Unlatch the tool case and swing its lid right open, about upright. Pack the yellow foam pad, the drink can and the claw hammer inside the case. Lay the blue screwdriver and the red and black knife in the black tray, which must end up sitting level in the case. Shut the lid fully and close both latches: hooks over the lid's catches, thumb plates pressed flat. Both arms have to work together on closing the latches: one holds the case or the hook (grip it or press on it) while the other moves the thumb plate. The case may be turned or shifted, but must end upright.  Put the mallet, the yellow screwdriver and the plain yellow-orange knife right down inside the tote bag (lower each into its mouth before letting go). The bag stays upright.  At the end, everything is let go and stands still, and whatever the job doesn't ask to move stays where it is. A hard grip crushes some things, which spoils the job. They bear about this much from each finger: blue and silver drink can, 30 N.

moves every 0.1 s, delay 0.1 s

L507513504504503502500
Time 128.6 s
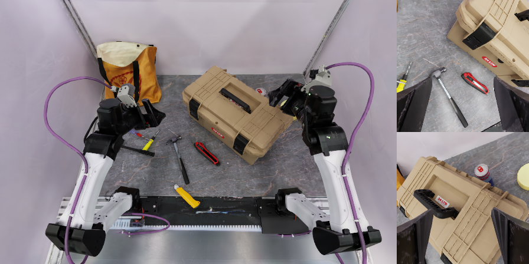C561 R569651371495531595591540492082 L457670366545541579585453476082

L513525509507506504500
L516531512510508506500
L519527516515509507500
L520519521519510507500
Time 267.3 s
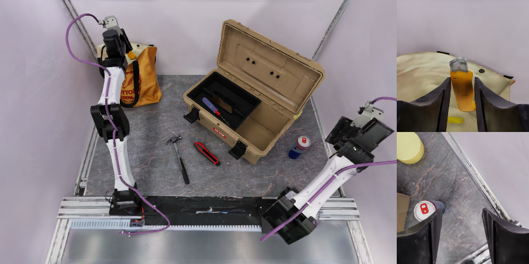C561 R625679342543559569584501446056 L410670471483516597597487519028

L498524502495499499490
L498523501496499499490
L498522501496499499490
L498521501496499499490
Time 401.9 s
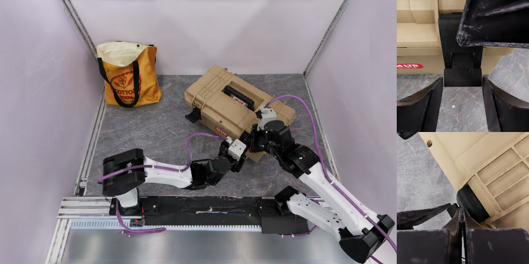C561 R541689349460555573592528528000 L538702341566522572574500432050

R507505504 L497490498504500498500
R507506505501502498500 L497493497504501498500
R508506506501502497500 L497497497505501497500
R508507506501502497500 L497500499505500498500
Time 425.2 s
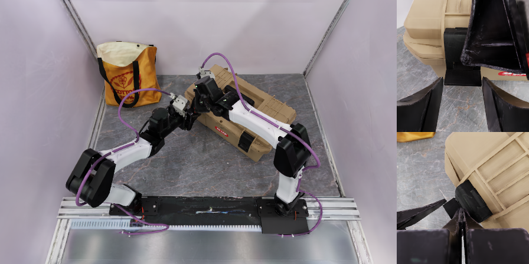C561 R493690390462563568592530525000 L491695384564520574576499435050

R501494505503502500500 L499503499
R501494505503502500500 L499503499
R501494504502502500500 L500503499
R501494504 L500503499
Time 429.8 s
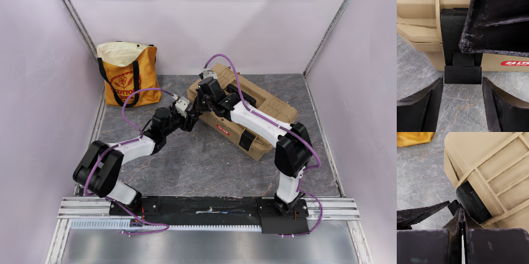C561 R495692393461560570592530525000 L492702386566525571573498432050

R507499506 L502479503505500497500
R508499507 L501482503505500496500
R508500507 L501485502506500496500
R509499508 L501488502507500495500
R509500509 L500492502507500495500
R510499509 L500495502506500495500
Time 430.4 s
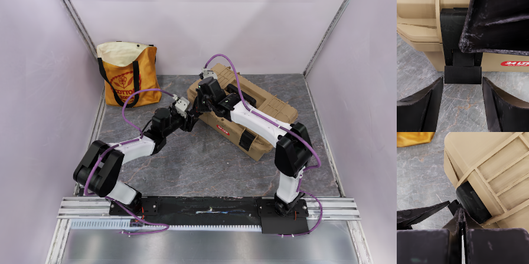C561 R495692393461560570592530525000 L492703386567523571573498432050

R510499509 L501497502505500496500
R510499509 L501498502504500497500
R510499509 L501500502504500497500
R510499509 L501502503503500497500
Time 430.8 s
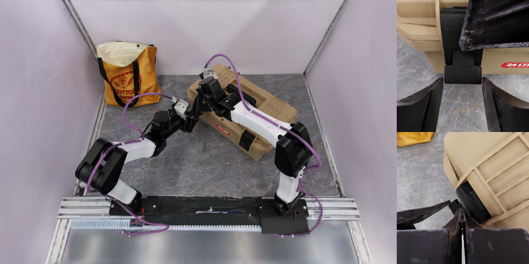C561 R495692393461561569592531525000 L492704386567519572573499432050

R509499509 L501503503503500497500
R509498509 L501500502502500498500
R509498509 L500497502
R508498508 L500496501
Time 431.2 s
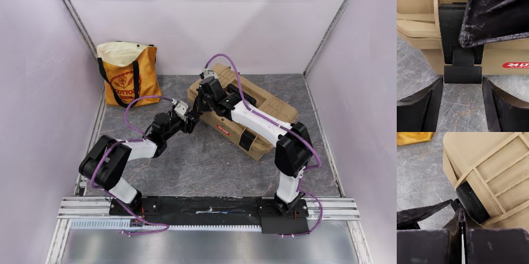C561 R495693393460561569592531526000 L492705386568516572573499432050

R508498508 L500496501
R508498508 L500496501
R508498508 L500496501
R508498508 L500496501
R508498508 L500496501
R508498508 L500496501
R508498508 L500497501
R508498508 L500497501
R508498508 L500497501
R508498508 L500497501
R503484503 L500497501
R499471498 L500497501
R498470497 L500497501
R502463503 L500497501
R503461508502501502500 L500497501
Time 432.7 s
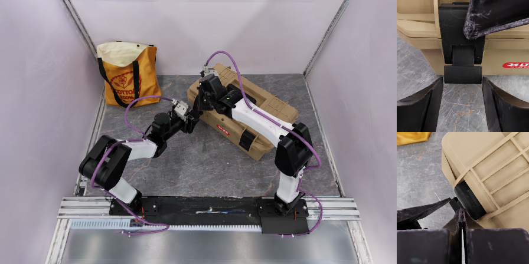C561 R497689393464563569593528523000 L492705386568516572573499432050

R506463515503500503500 L500497501
R510466521503500504500 L500497500
R507480516502498504500 L501497500
R493488505500493504500 L501497500
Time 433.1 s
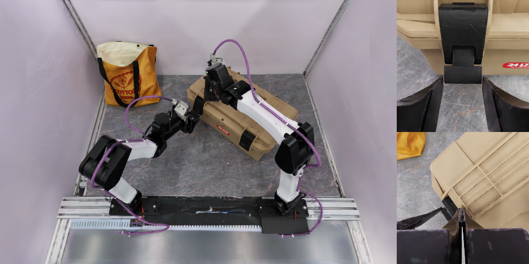C561 R505681401469561573595527518000 L492705386568516572573499432050

R487497500500493504500 L501497500
R478500494499491505500 L500497501
R469504487499489506500 L500498501
R466509485498488506500 L500498500
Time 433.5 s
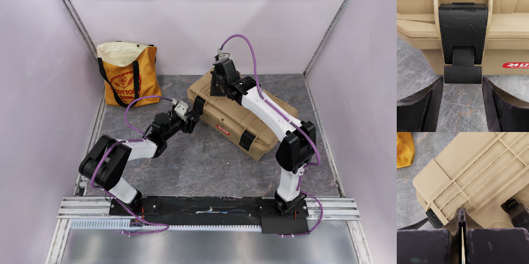C561 R511681405474561575596524514000 L492705386568516572573499432050

R466513485498488507500 L503504503502500498500
R467518483497488506500 L506510506503500497500
R468518480495488505500 L507511508503500497500
R469518479494487504500 L508510509503500498500
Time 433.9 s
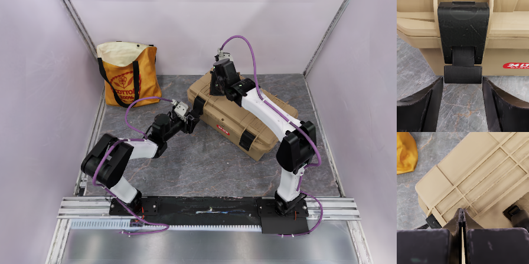C561 R511681407473557578596525515000 L493707387568515572573498431050

R469518478492487503500 L507507508503499498500
R470518477492487503500 L507507508503499498500
R470518476492487503500 L508508510503499498500
R470518476492487503500 L510508512503498498500
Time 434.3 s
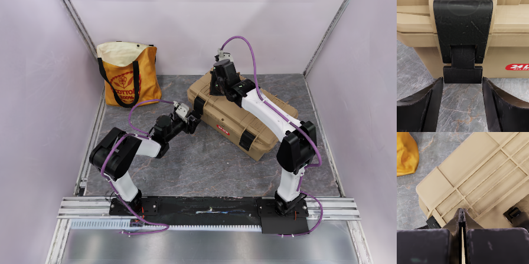C561 R510681408472556578595526515000 L494710389569511571572499431050

R472518477492488503500 L508506510502498498500
R473518477491488503500 L509505511
R474518478491489503500 L509504511501498499500
R476518478491489502500 L510504512
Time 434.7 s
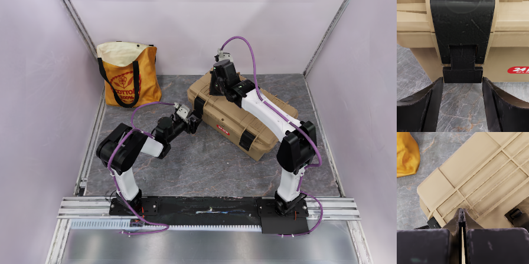C561 R510681408472555579595526516000 L496711390569507572572499430050

R476518478491489502500 L509503511
R476518478491489502500 L509502512500498500500
R476518478491489502500 L510501512501498499500
R476518478491489502500 L511501514
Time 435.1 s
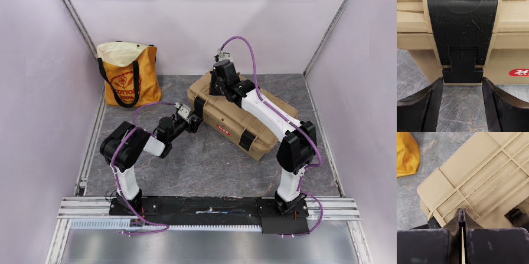C561 R510681408472555579595526516000 L497712391570506571572499430050

R476517478491489502500 L510501512
R476518478491489502500 L508499510
R476518478491489502500 L506499508
R476518478491489502500 L505499507
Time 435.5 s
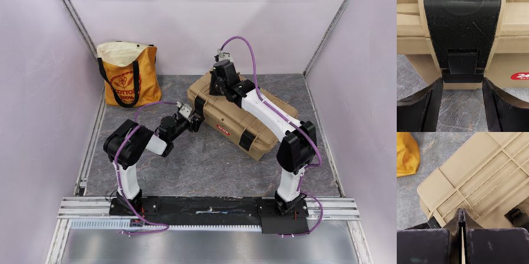C561 R510681408472555579595526516000 L498713393570505571571499430050

R476518478491489502500 L505499507
R476518478491489502500 L505499507
R476518478491489502500 L504498506
R476517478491489502500 L503498505
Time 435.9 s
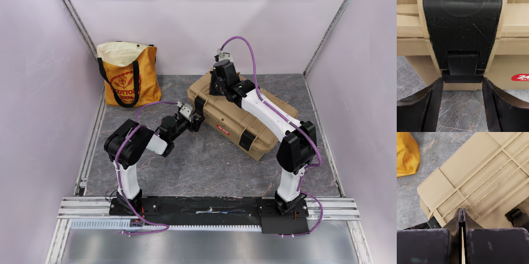C561 R510681408472555579595526516000 L499713393569505572572499431050

R476518478491489502500 L503498505
R476518478491489502500 L503498505
R476517478491489502500 L503498505
R478516480491490502500 L503498505
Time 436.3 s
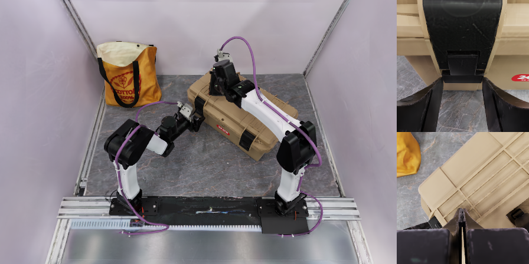C561 R509681407471554579595526517000 L499713393569505572572499431050

R481517482491491502500 L503498505
R483516482491491502500 L503498505
R483516482492491502500 L503498505
R483516482492491502500 L503498505
R483517482491491502500 L503498505
R483517482491491502500 L503498505
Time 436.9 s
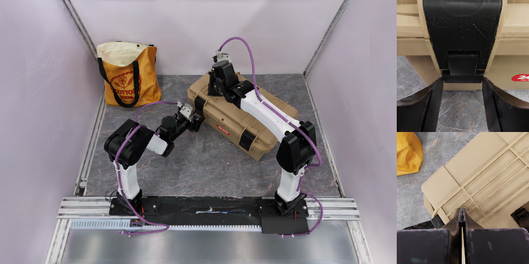C561 R508681407470554578595527518000 L499713394569505572572499431050

R483517482491491502500 L503498505
R483516482491491502500 L503498505
R483517482491491502500 L503498505
R483516482491491502500 L503498505
R483517482491491502500 L503498505
R500500500500500500500 L500500500500500500500
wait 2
R499501498
R499502498
R498502498
R499502498
R499502498
R499502498
R499502498 L500500500500500500519
R499502498 L500500500500500500519
R499502498 L500500500500500500516
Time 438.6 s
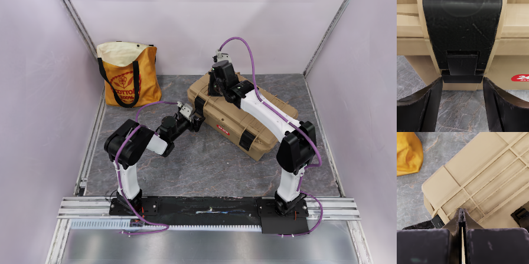C561 R508681407470554578595527518000 L499713393569505572572498431060

R499502498 L498500501
R499502498 L498500502
R498502498 L498500502
R499502498 L498500502
R498497484498498500514 L491497495499499503500
R497492470497497501513 L485493488497499505500
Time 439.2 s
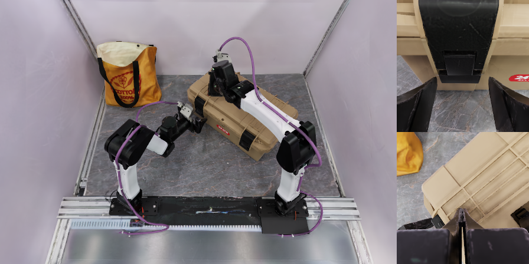C561 R508681407470554578595527518000 L500713393570505572572497430068

R496490463496496501512 L482491483496499506500
R499487453494496501515 L478484479496499506500
R498483452494495502514 L477485479496499506500
R497480453494496503511 L477493479494499507500
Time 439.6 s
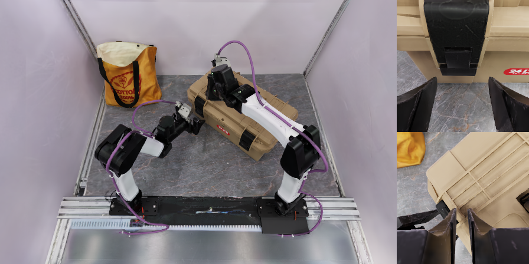C561 R507681397469558575595525520025 L496708388569510572572497431068

R497479465497497504500 L482501483494499507500
R496476471498498506514 L484504485494499507500
R494466479502498509514 L485506486494500506500
R495455484506499511511 L484505486495499506500
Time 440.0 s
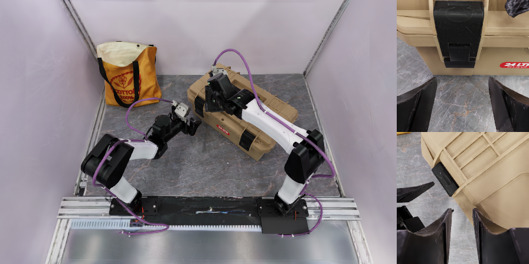C561 R507687387470568567595521521034 L493707385568516571573497431068

R495449488508500513500 L485501487497499505500
R492446490510500514500 L487501488498500504500
R490446493510500515500 L488502489498500504500
R490448494510500514500 L488503490498499504500
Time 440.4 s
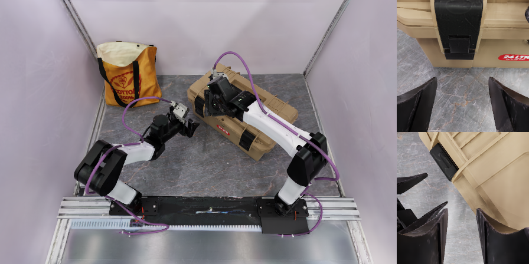C561 R508686381470570564595520522039 L490706382567521571573497432068

R491449496510500514500 L489501491498499504500
R491450495510500514500 L489500491499500503500
R491449497510500514500 L490500493
R491450500511501514500 L491501494
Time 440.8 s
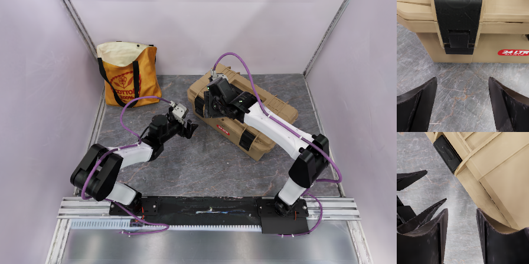C561 R508686379470571563595520522039 L489706381567523570573497432068

R491451503511501514500 L492502495
R490451504511501515500 L493502495
R491451505511501515500 L494501495
R491451505511501515500 L494500496
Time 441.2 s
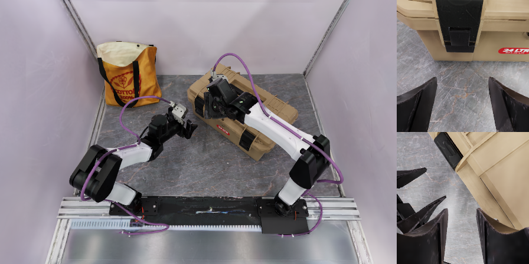C561 R508685378470571563595521522039 L488706380567524570573497432068

R491453505511501514500 L495499497
R490460506510500512500 L497498498
R490472507507500509500
R490485507505499505500
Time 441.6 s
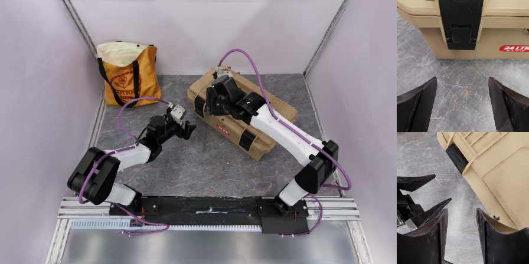C561 R507674378464562569593528523039 L487706379567524571573498432068

R493496504
R496502502
R498505501
R499506501
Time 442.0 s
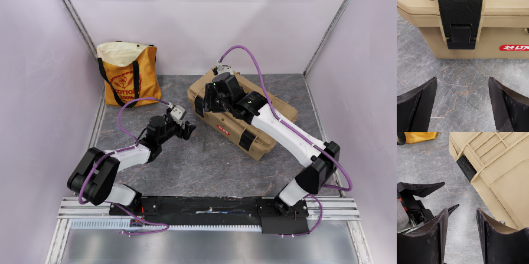C561 R506672379462559571592531524039 L487706379567524571573499432068

R500506501
R500506501
R500505501
R500504500
R501503500
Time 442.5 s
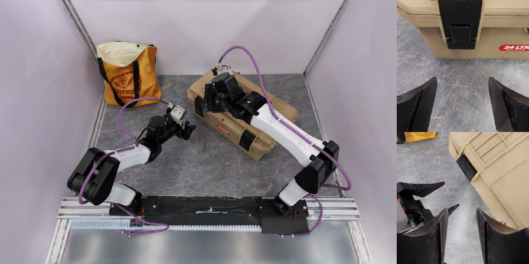C561 R505673379462560570592530524039 L487706379567524571573499432068

hold
hold
hold
hold
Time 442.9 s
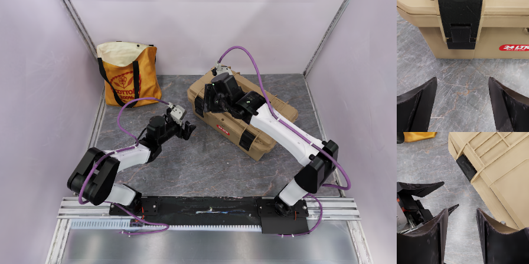C561 R505673379462560570592530524039 L487706379567524571573499432068

hold
hold
hold
hold
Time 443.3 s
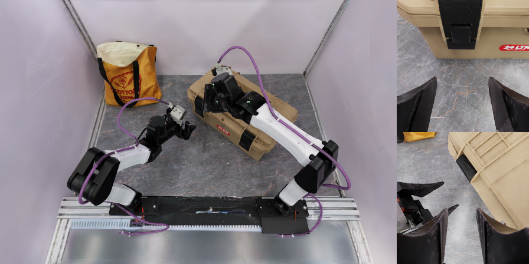C561 R505673379462560570592530524039 L487706379567524571573499432068

hold
hold
hold
hold
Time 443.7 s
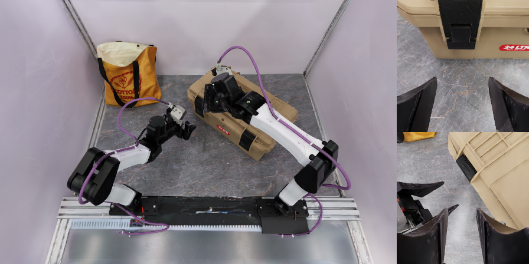C561 R505673379462560570592530524039 L487706379567524571573499432068

done
